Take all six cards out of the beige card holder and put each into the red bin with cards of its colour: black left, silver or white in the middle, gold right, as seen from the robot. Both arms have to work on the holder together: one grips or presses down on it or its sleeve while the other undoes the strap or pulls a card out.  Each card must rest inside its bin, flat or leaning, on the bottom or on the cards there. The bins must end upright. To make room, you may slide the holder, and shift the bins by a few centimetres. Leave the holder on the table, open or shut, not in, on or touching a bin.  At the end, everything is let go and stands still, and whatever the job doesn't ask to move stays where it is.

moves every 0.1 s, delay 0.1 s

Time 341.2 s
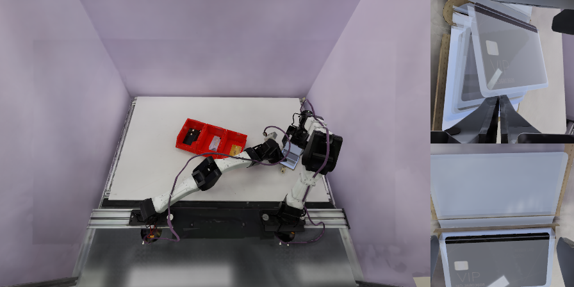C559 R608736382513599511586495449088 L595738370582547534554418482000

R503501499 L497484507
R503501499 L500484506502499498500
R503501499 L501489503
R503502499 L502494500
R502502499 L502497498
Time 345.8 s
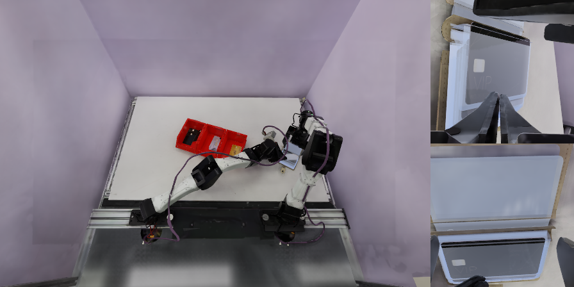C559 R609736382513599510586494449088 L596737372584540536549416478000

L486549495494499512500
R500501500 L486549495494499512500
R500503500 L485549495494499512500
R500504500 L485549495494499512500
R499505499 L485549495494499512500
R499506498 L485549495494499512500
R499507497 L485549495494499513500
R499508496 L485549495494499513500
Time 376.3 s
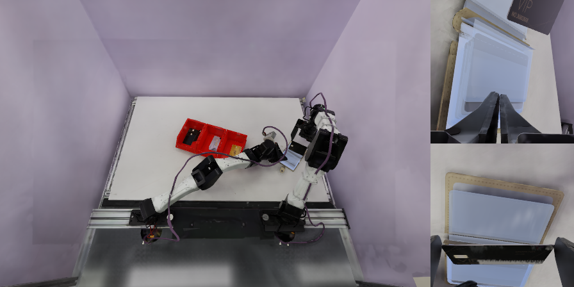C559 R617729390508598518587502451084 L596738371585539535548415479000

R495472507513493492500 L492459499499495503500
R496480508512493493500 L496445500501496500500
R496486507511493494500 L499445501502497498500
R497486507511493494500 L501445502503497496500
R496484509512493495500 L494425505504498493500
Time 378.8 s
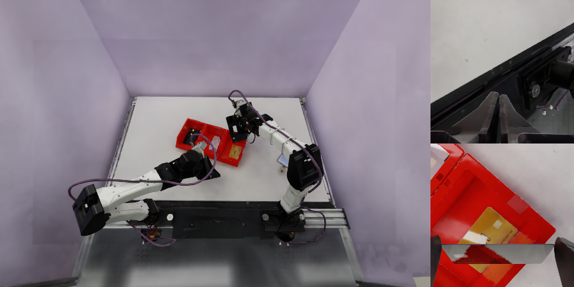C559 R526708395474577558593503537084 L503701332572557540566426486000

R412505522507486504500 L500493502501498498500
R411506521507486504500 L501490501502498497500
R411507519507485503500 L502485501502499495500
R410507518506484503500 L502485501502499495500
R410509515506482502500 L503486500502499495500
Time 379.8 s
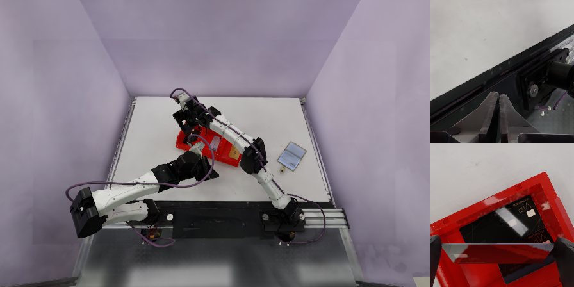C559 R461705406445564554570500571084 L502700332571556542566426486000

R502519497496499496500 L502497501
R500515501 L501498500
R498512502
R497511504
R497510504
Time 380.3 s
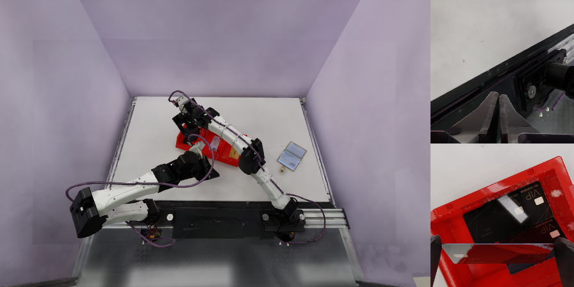C559 R462708404447569550569500573084 L503700332572555542565426486000

R497508504
R497502503
R497496503
R498493502502500503500
R499494501
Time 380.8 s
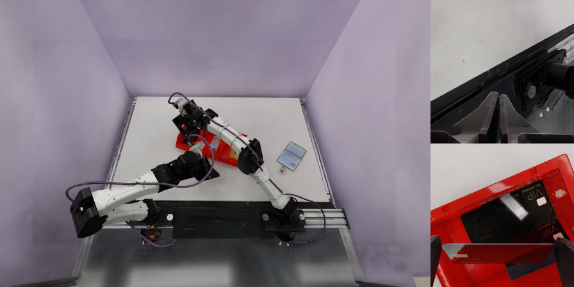C559 R461712404448569549569500573084 L503700332572555542565426486000

R500498500
R501493499
R500486500
R500487500
R501488499
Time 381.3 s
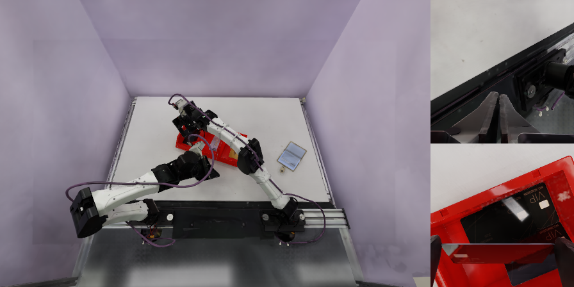C559 R460714404447569549568500573084 L503699332572555542565426486000

R501489499
R501493499
hold
R500503500
R500506500
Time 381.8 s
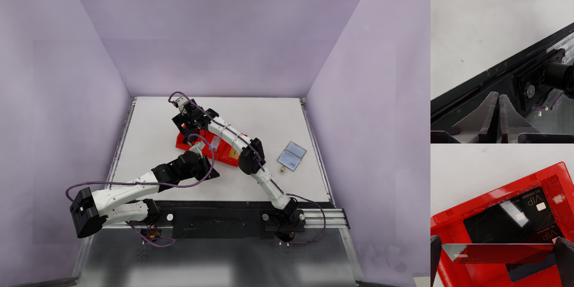C559 R460709404446567550568500573084 L503699332572555542565425486000

R500506500
R500506500
R501523500497494496500
R501540500495489493500
R501551500494487492500
R503562500493487491500
R505563497493491491500
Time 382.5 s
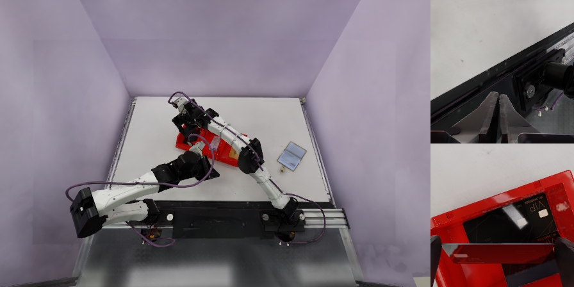C559 R459713405443568546563500578084 L503699332572555542565425486000

R504554495495493493500
R502540495496496495500
R500528498498497497500
R497513501500498499514
R498513500500498499505
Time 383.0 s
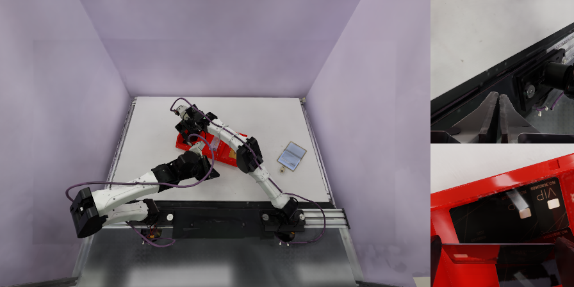C559 R462725404445574539559501581084 L503699332572555542565425486000

R498514500
R499514501
R500514500
R501515499
R501515498
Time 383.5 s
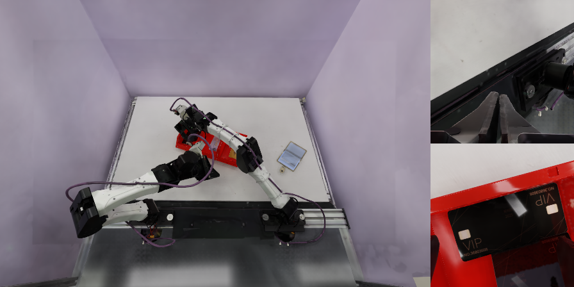C559 R461725405444573540558500582088 L503699332572555542565425486000

R501511498
R501485499500503501500
R502458500502506503500
R512440505503514505500
R523425511504521507500
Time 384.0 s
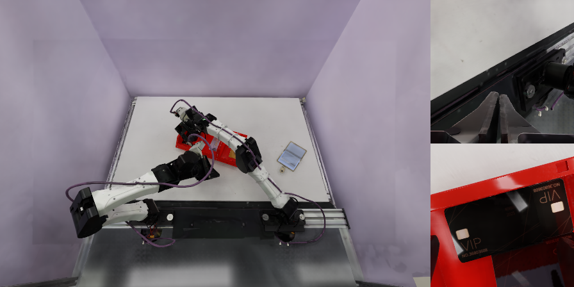C559 R461729404445574538558500582088 L503699332572555542565426486000

R556436524500527504500
R586446535497531501500
R611459542493533499500
R625473542491535497500
R624482526489534496494
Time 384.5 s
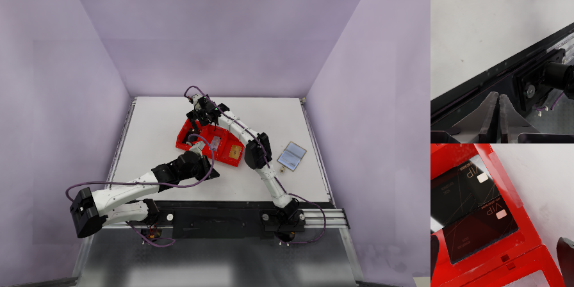C559 R484716416457575550578504562088 L503699332572555542565426486000

R616484510488532496494
R608481497488530497494
R604476491489529498500
R605476484490530499500
R606477477489531498500
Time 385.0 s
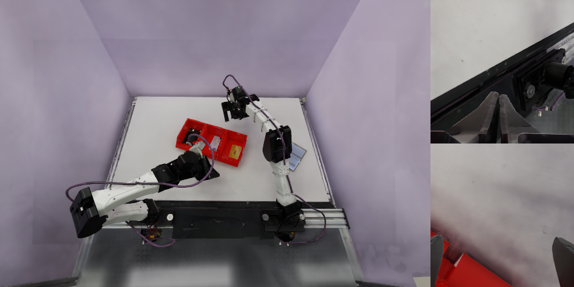C559 R528719424481586548596507527081 L503699332572555542565426486000

R604479468489532498495
R599480463489531498495
R593482453488531499495
R588483448488531499500
R581484441488531499500
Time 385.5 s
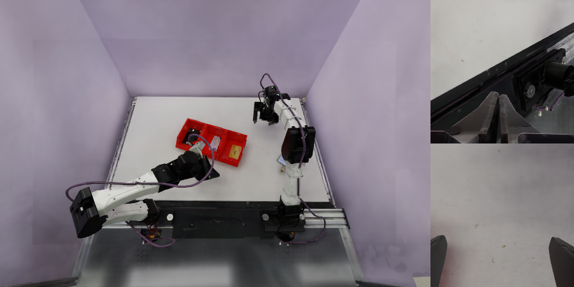C559 R569719415498592538599507489076 L503699332572555542565426486000

R577484436488531499500
R570485431488531500500
R564486428487531500500
R552497435490524500495
R541508443492518499495
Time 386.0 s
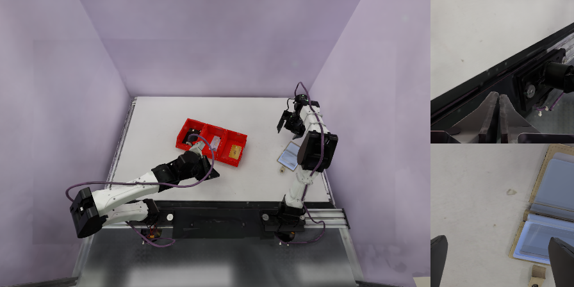C559 R598720395507597523588505453075 L503699332572555542565426486000

R530522455495510499500
R524529469499505498500
R517525485502502497500
R512517496504500496500
R507502505505499496500
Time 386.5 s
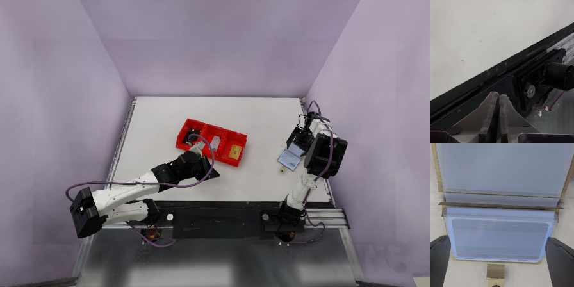C559 R609733378507599512581501441071 L503699332572555542565426486000

R505495505504500496500
R503492501502500497500
R501492497
R501492495
R500493494
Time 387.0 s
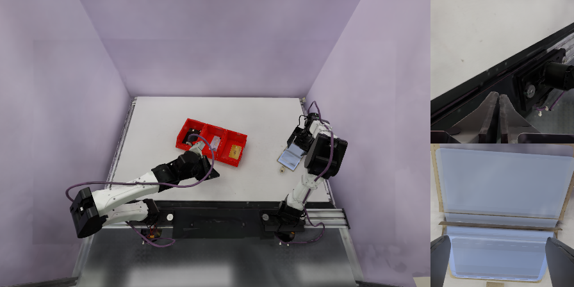C559 R610735381509598517581502442071 L503699332572555542565426486000

R500493494
R500493494
R500493496
R499494496
R499498497
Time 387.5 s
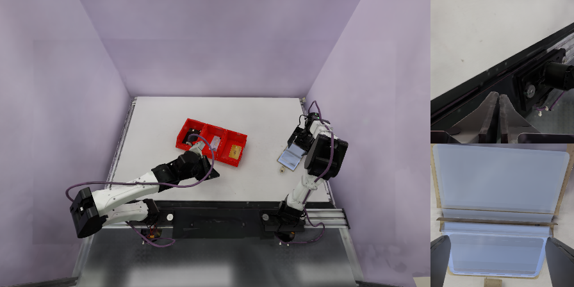C559 R611733380511598517581501442071 L503699332572555542565426486000

R499501498
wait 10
R500506502499502501500
R500512503498503502500
R500517504498505502500
R500521505497506503500
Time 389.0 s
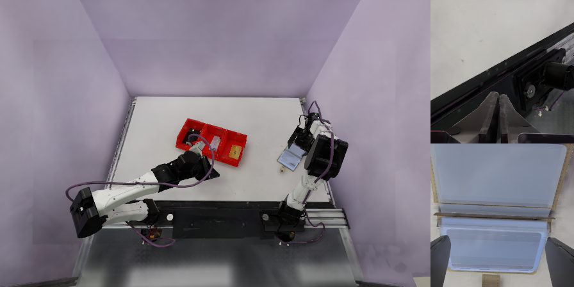C559 R611734379511598515581500441071 L503699332572555542565426486000

R501519506499505502500
R502516507501504501500
R502509508502503500500
R502507507502503500500
R499507502
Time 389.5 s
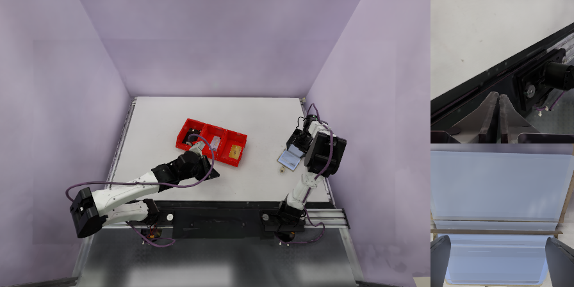C559 R610738379510599512579500439071 L503699332572555542565426486000

R498507499
R496507497
R495506496
R493504496501496500500
R492501495501490500500
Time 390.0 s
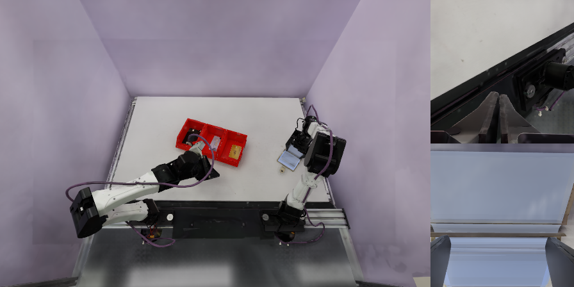C559 R610740378509599512579500439071 L503699332572555542565426486000

R493498496502485500500
R493495496502481500500
R493494496502480501500
R492495495502479501500
R492495495502479501500
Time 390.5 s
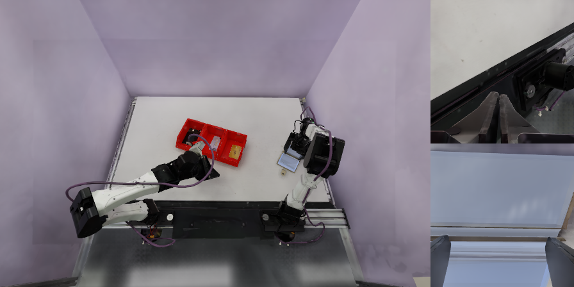C559 R607741376508599512588499452071 L503699332572555542565426486000

R492496494502479502500
R494495497502485502500
R495496499502490501500
R497496501502494501500
R497496501502496501500
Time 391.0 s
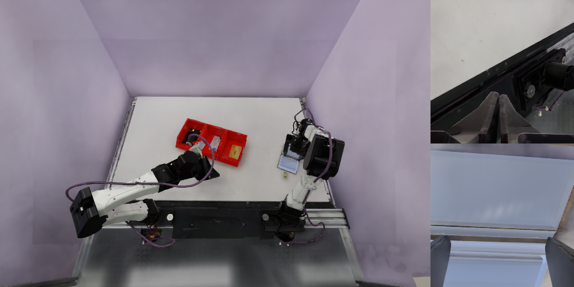C559 R606741374506599513595499468071 L503699332572555542565426486000

R498493503503498501500
R499491505503498501500
R499483504505500500492
R499476502507500499492
R497473494511501498478
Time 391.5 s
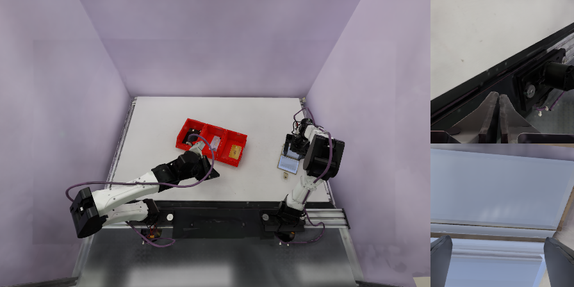C559 R606739374506599515595499470066 L503699332572555542565426486000

R494475486513501497483
R491484477515501497463
R492490479517501496474
R494494488516501497482
R497495494516501497478
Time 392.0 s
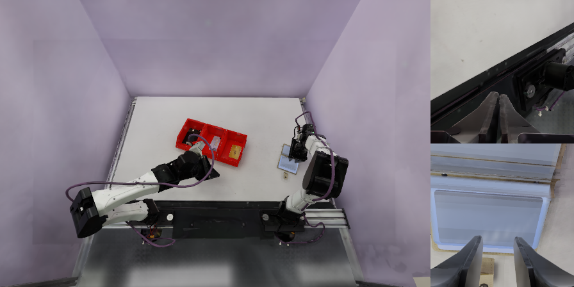C559 R602733364510596527595499470022 L503699332572555542565426486000

R499495501515501497479
R499497499514501497488
R499497500512501498500
R500496504511501498500
R501499507509501499500
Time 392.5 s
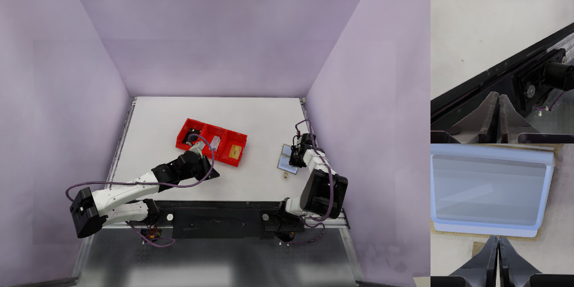C559 R600732358513591538595499470000 L503699332572555542565426486000

R502502507508501499500
R501505506507501500500
R501505506507501500500
R502502507507501500500
R503499509507501500500
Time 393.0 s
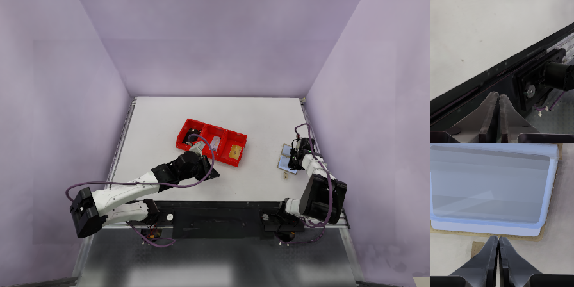C559 R600735356514590542595499470000 L503699332572555542565426486000

R503497510506501500500
R503497510506501500500
R503498509505501500500
R503498509504501500500
R503498507504501500500
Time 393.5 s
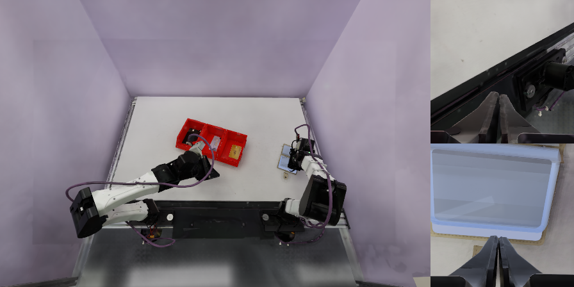C559 R600735357514589544596500470000 L503699332572555542565426486000

R502498506
R501499503
hold
hold
hold
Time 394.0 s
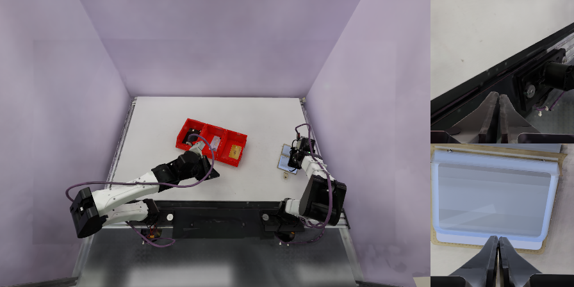C559 R600734359514587547596500471000 L503699332572555542565426486000

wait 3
R498502498502502499500
R497503498504504498500
R496503498507505497500
R496500502509505496500
R497498505510505495500
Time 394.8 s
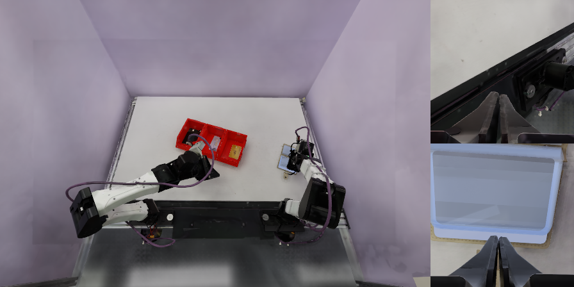C559 R599736357515586549595502467000 L503699332572555542565426486000

R498498506511506495500
R500497507508505496500
R502496507506504496500
R503494508504502497500
R503495506503501497500
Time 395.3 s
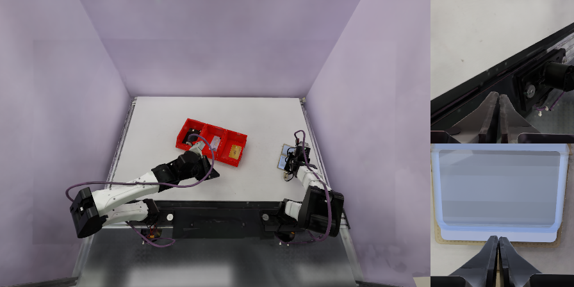C559 R597737357520581555593502463000 L503699332572555542565426486000

R502497504502500497500
R501497504
R501498503
R500498502
hold
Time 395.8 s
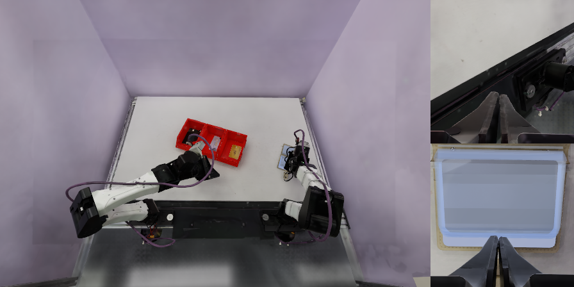C559 R598736358522580556593501463000 L503699332572555542565426486000

hold
hold
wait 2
R500503500498500501500
R500506500497500502500
R500507501496500502500
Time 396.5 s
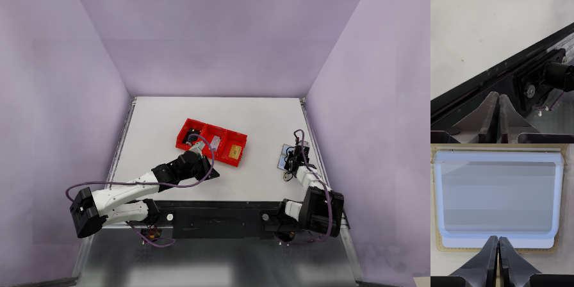C559 R598736358523579556593500463000 L503699332572555542565426486000

R501508502496500502500
R502504505497500502500
R503500509
R504496512
R505495514500500501500
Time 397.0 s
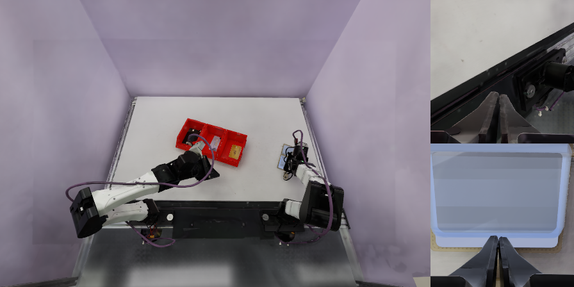C559 R598739357521583552593499463000 L503699332572555542565426486000

R505494514
R505495514
R505496511
R504496508
R504496507
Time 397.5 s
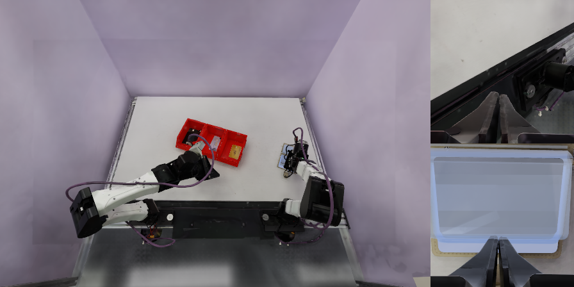C559 R598739360521583551593499463000 L503699332572555542565426486000

R503497507
R503497507
R503497507
R502497507
R502497505
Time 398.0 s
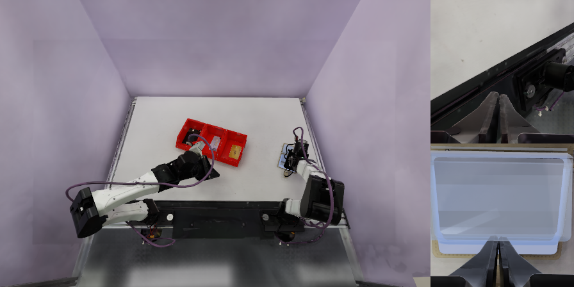C559 R599739360521583551593500463000 L503699332572555542565426486000

R501498503
hold
hold
hold
hold
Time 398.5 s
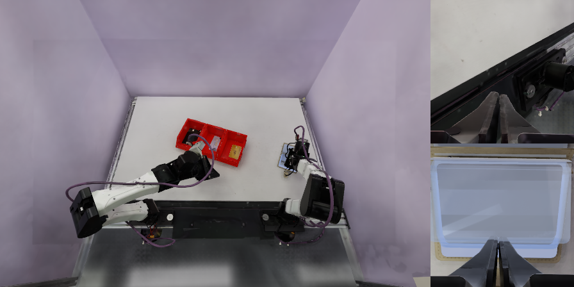C559 R599738362520583552593501463000 L503699332572555542565426486000

R500497500502500499500
R501494502505500498500
R502490504505500498500 L522502516500499499500
R502488506505500498500 L544504532500498497500
R503488507503500499500 L564504547501497495500
R505487510 L573500553502497492500
